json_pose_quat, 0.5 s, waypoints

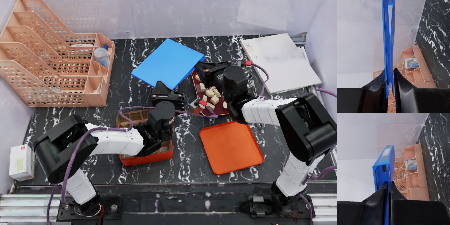R 439 -54 196, 92 37 -10, -9 -4 -99, 2. L 344 71 200, 99 -14 -7, -8 -8 -99, 8. Camera -222 25 929, 53 2 -85, 0 -100 -3
{"right": {"position": [0.439, -0.054, 0.196], "rotation": [0.554, -0.615, 0.414, -0.379], "gripper": 0.002}, "left": {"position": [0.344, 0.071, 0.200], "rotation": [0.423, -0.505, 0.531, -0.533], "gripper": 0.008}}

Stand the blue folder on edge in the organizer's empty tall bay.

{"right": {"position": [0.440, -0.054, 0.199], "rotation": [0.554, -0.617, 0.411, -0.379], "gripper": 0.015}, "left": {"position": [0.344, 0.070, 0.205], "rotation": [0.423, -0.505, 0.526, -0.537], "gripper": 0.000}}
